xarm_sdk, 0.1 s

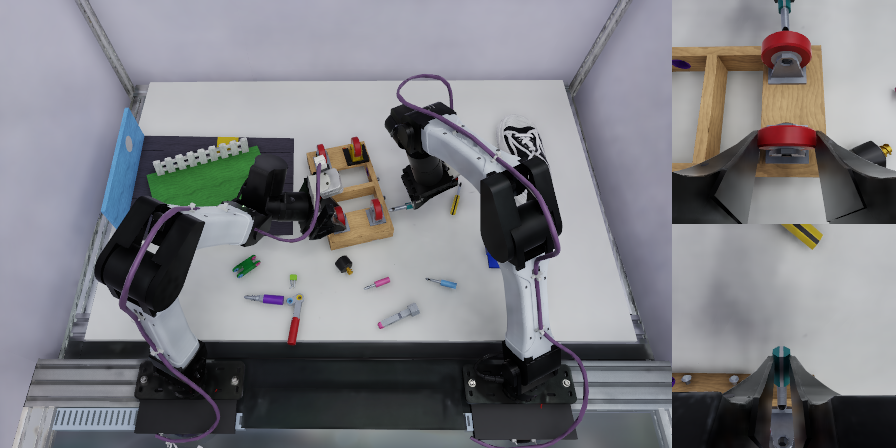R 370 -140 59, 7 -27 -96, -96 -29 1, 13. L 322 30 77, 23 -90 -38, -97 -25 0, 46. Camera -181 12 955, 48 2 -88, 1 -100 -2
right.set_servo_cartesian([369.9, -140.3, 58.9, 179.2, -16.3, -73.2])
right.set_gripper_position(130)
left.set_servo_cartesian([322.0, 30.0, 77.3, -179.7, -67.8, -75.8])
left.set_gripper_position(450)

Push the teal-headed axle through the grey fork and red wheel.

right.set_servo_cartesian([365.8, -136.8, 80.0, 180.4, -17.6, -76.1])
right.set_gripper_position(0)
left.set_servo_cartesian([322.0, 30.2, 77.3, -179.6, -67.7, -75.9])
left.set_gripper_position(338)
